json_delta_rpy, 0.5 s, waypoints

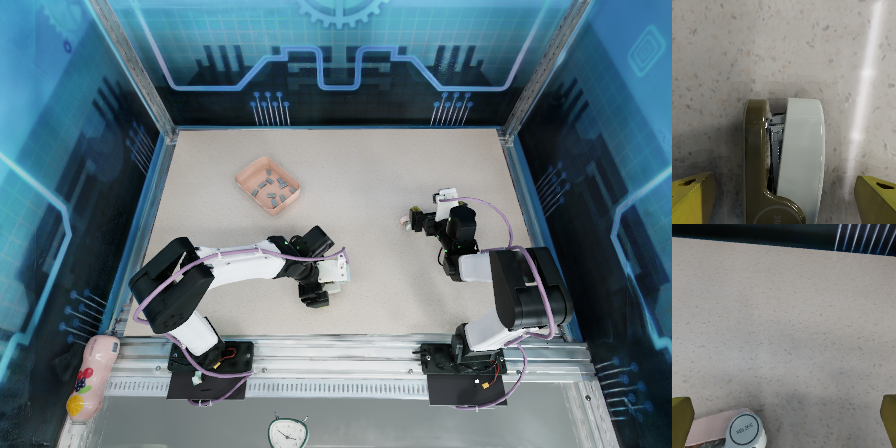R 386 -265 83, 91 11 -40, 14 -99 6, 93. L 178 39 20, 4 -34 -94, -99 -13 1, 71. Camera -169 -1 944, 50 1 -86, 1 -100 0

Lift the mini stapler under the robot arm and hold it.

{"right": {"position": {"x": 0.0, "y": 0.0, "z": 0.1}}, "left": {"position": {"x": 1.3, "y": 0.5, "z": -0.7}, "rotation": {"roll": 0.0, "pitch": -0.5, "yaw": 0.1}, "grip": 0.71}}
